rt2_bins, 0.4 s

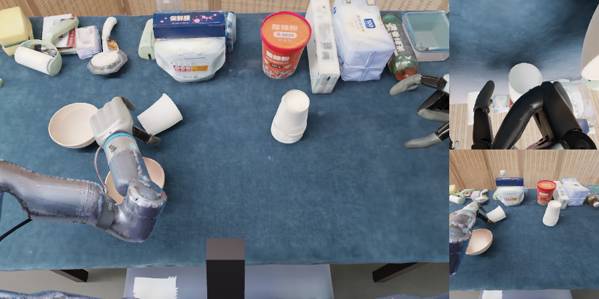R 347 -305 193, 0 97 -24, 100 0 1, 94, tips -34 65 141, -33 153 136, -35 79 81, -47 80 67, -56 85 47. L 433 187 42, 52 -58 -63, 79 61 10, 89, tips 29 70 136, 39 152 135, 33 87 75, 49 84 63, 61 85 46. Camera -1 0 701, 49 1 -87, 0 -100 -1

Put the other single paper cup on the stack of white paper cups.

0 128 128 128 128 128 128 11 128 128 128 128 128 128 128 128 128 128 128 128 128 128 128 131 124 124 128 128 128 45 128 128 128 128 128 128 128 128 128 128 128 128 128 128 128
